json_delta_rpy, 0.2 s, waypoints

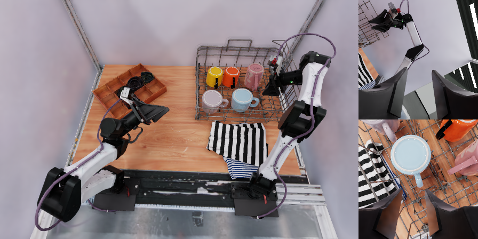R 417 -364 212, 32 68 -66, 89 -46 -3, 39. L 208 89 336, 48 -79 39, -42 18 89, 43. Camera -199 11 928, 52 3 -85, 4 -100 -1

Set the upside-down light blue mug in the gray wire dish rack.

{"right": {"position": {"x": 0.1, "y": -2.7, "z": 19.1}, "rotation": {"roll": -0.5, "pitch": -3.3, "yaw": -1.0}, "grip": 0.44}, "left": {"position": {"x": 0.0, "y": 0.0, "z": -0.1}, "grip": 0.49}}
